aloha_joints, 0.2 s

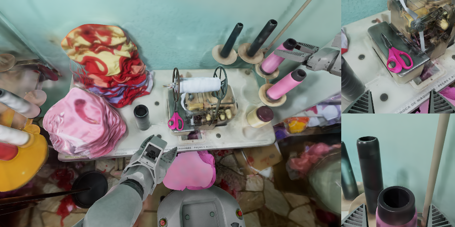R joints 6 -37 -38 -42 36 -20 37, 851 -303 292, 79 42 -45, 47 -88 0, 86. L joints 61 70 -9 -129 -75 61 2, 495 236 207, 54 -35 -77, -54 -84 0, 81. Camera 382 268 771, 37 -11 -92, -9 -99 8
[1.062, 1.216, -0.164, -2.246, -1.301, 1.061, 0.038, 0.67, 0.111, -0.648, -0.669, -0.739, 0.622, -0.356, 0.643, 0.72]

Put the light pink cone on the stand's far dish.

[1.062, 1.216, -0.164, -2.246, -1.301, 1.061, 0.038, 0.69, 0.106, -0.655, -0.666, -0.751, 0.626, -0.361, 0.640, 0.73]
